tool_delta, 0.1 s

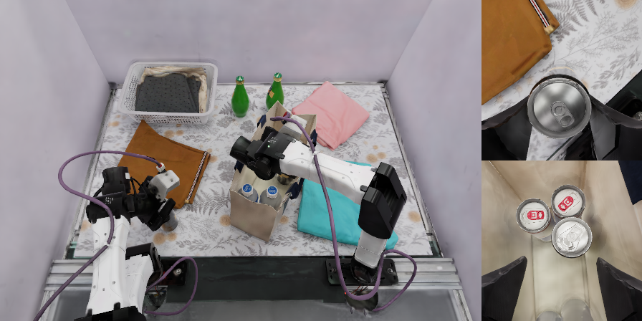R 119 783 487, 41 56 72, 86 3 -52, 74. L -235 848 345, 43 79 43, 69 2 -72, 57. Camera 971, -1 86 52, 100 1 0

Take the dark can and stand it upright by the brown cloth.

R502507500497502496501 L501504504497502499459
